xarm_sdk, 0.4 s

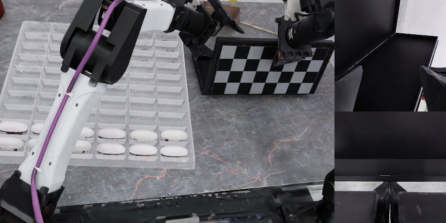R 359 -253 136, 59 2 -81, 3 -100 0, 0. L 427 -142 125, 24 -85 -47, 12 -45 89, 86. Camera -266 190 713, 61 -20 -77, -12 -98 16
right.set_servo_cartesian([358.8, -253.5, 136.1, -180.0, -35.8, 1.5])
right.set_gripper_position(0)
left.set_servo_cartesian([427.1, -141.9, 125.2, 117.7, 0.0, 15.5])
left.set_gripper_position(842)

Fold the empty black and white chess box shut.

right.set_servo_cartesian([380.0, -250.6, 148.9, -179.8, -38.5, 1.4])
left.set_servo_cartesian([447.2, -142.0, 144.1, 124.5, -13.6, 31.3])
left.set_gripper_position(850)
